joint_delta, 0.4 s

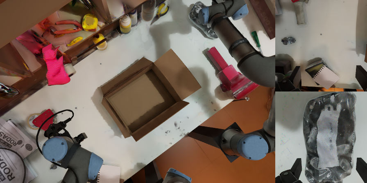R joints -109 -136 -72 -62 90 -30, 670 -622 145, 0 0 -100, 20 -98 0, 87. L joints -63 -91 -101 -74 97 28, 500 401 380, 0 13 -99, -3 -99 -13, 87. Camera 430 92 1373, 10 -7 -99, -59 -81 0

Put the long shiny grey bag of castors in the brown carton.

R496478495527500496501 L500500500500500500501
